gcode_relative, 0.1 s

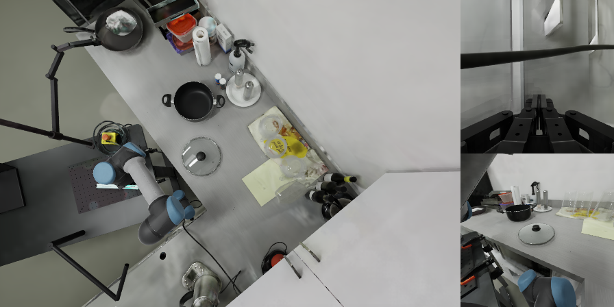R 103 -479 -230, -24 -62 -75, 0 77 -64, 1. Camera 490 -398 1473, 7 7 -100, 79 -61 1

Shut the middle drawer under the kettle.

G91 G1 X0.2 Y0.2 Z-0.5 A0.0 B0.0 C0.0 S0.2
